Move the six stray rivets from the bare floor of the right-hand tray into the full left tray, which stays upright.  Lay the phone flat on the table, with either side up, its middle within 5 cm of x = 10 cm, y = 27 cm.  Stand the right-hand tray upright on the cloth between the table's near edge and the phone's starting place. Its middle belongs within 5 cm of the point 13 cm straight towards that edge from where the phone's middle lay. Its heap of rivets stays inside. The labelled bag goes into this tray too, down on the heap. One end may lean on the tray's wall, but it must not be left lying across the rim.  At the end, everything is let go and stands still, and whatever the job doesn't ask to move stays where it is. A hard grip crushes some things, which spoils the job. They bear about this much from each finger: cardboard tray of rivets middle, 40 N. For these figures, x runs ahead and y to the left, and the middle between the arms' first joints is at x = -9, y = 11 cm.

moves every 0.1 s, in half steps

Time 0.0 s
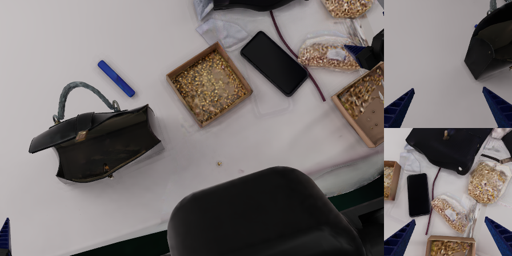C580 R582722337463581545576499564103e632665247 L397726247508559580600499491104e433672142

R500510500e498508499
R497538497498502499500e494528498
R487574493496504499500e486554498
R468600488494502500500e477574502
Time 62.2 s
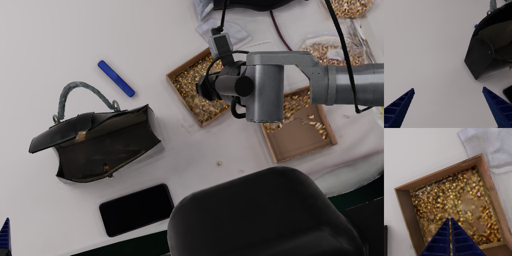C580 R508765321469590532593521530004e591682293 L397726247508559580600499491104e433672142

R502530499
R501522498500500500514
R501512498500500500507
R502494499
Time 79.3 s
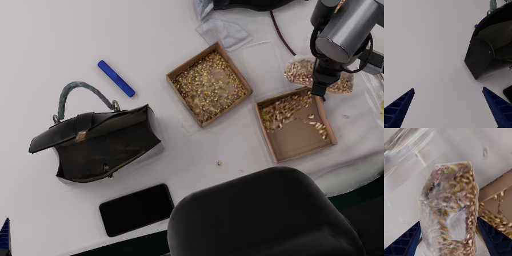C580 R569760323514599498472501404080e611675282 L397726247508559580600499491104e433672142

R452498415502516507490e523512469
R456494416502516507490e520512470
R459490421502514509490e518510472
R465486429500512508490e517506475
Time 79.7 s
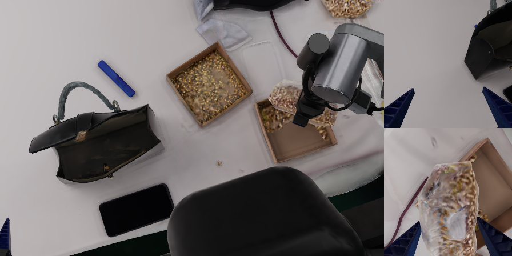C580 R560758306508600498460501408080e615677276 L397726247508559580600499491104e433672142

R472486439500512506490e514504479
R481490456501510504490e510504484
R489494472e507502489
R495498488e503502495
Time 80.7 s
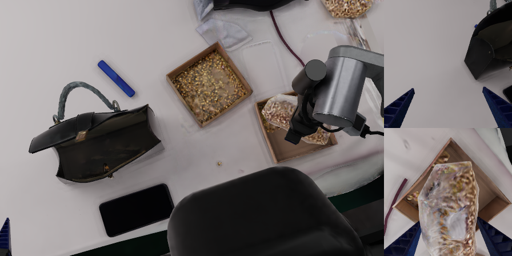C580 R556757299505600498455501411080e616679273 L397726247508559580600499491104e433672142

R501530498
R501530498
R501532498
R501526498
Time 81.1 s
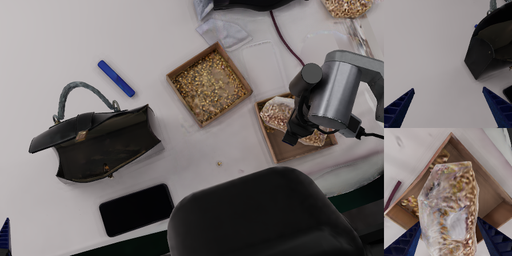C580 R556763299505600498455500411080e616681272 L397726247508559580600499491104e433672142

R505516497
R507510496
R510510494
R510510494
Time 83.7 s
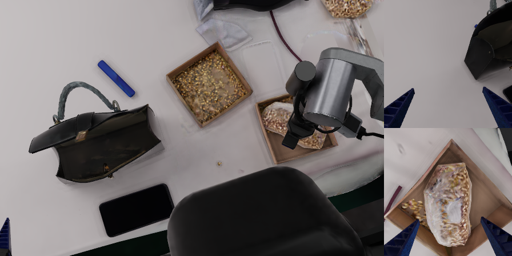C580 R558762298509599495455500411092e614682274 L397726247508559580600499491104e433672142

R499474502500498500512e507474512
R500472500500500500512e507470514
R499470504502500501507
R498470499
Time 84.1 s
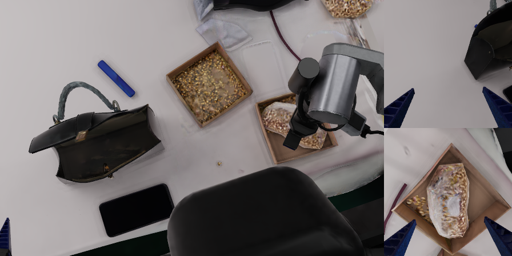C580 R558757298509599495455500411102e615677276 L397726247508559580600499491104e433672142

R499468502
R499470502
R499474502
R500484500e504476509
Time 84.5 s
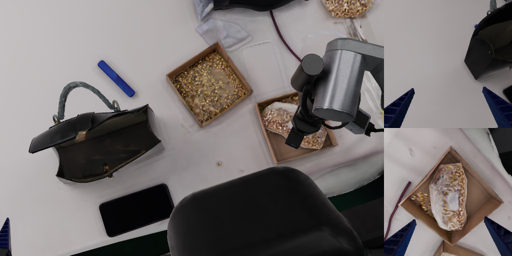C580 R558752298509599495455500411102e616675277 L397726247508559580600499491104e433672142

R500494500e502482507
hold
hold
hold
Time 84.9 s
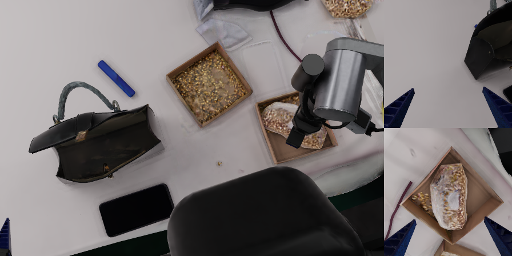C580 R558751298509599495455500411102e616672278 L397726247508559580600499491104e433672142

hold
hold
hold
hold
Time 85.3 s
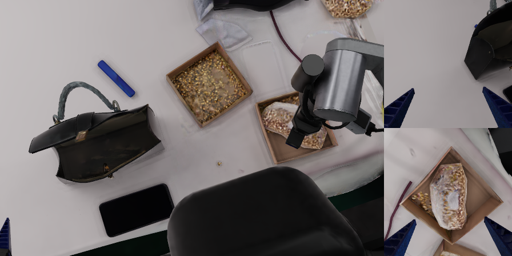C580 R558751298509599495455500411102e616672278 L397726247508559580600499491104e433672142

hold
hold
hold
hold
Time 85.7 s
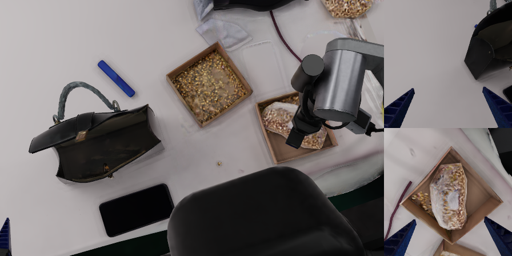C580 R558751298509599496455500411102e616672278 L397726247508559580600499491104e433672142

hold
hold
hold
hold
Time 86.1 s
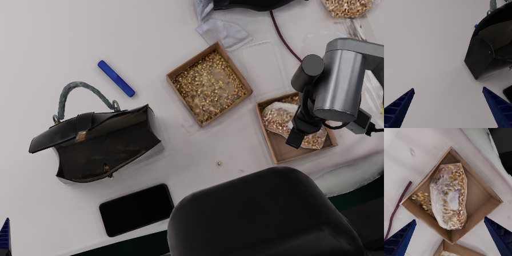C580 R558751298509599496455500411102e616672278 L397726247508559580600499491104e433672142

done
